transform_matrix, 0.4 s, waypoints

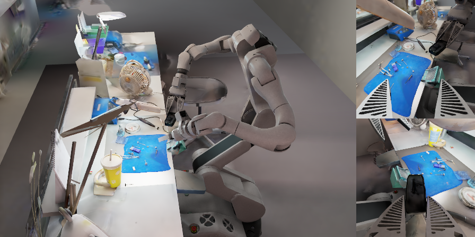R 374 -113 119, 28 62 -74, 92 -40 2, 52. L 406 161 168, 34 -66 -67, -91 -40 -7, 119. Camera 516 1569 1246, -8 -82 -56, -99 10 0
right matrix: 0.281 0.917 0.282 0.374 0.681 -0.398 0.615 -0.113 0.676 0.020 -0.736 0.119; gripper: 0.052
left matrix: 0.222 -0.915 0.338 0.406 -0.637 -0.398 -0.660 0.161 0.738 -0.069 -0.671 0.168; gripper: 0.119

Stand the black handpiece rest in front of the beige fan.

right matrix: 0.554 0.668 0.497 0.360 0.494 -0.744 0.449 -0.258 0.670 -0.004 -0.743 0.093; gripper: 0.045
left matrix: 0.389 -0.631 0.671 0.448 -0.407 -0.771 -0.490 0.191 0.827 -0.083 -0.557 0.158; gripper: 0.120
